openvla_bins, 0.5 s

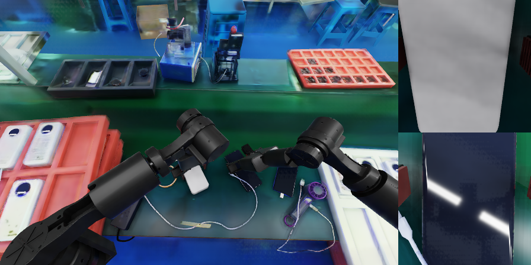R 156 116 707, -19 19 96, 88 -40 25, 86. L -22 156 680, 0 50 86, 90 -37 22, 86. Camera 681, 1 -50 -87

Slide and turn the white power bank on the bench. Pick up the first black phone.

128 130 129 128 128 128 255 128 128 128 129 128 128 176
